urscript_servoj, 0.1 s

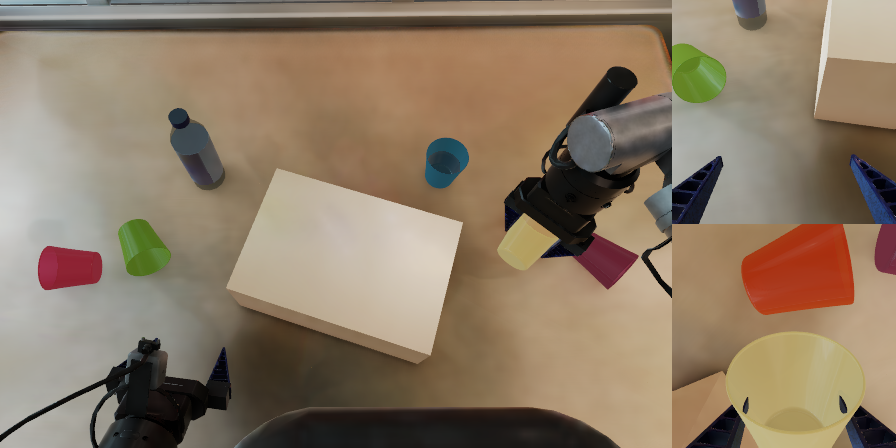R joints -55 -54 38 -69 -73 91 -28, 415 -320 111, -4 3 -100, -68 -73 0, 69. L joints 49 18 -11 -142 10 28 93, 248 227 108, 81 -11 -57, -15 -99 -3, 103. Camera 147 3 850, 38 -1 -93, -2 -100 0
servoj([-0.9614, -0.9489, 0.6612, -1.2098, -1.2667, 1.5968, -0.4801]) # right
rq_move(85) # right
servoj([0.8580, 0.3055, -0.1873, -2.4733, 0.1727, 0.4969, 1.6223]) # left
rq_move(0) # left

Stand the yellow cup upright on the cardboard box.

servoj([-0.9758, -0.9704, 0.6543, -1.2374, -1.2820, 1.6253, -0.4622]) # right
rq_move(185) # right
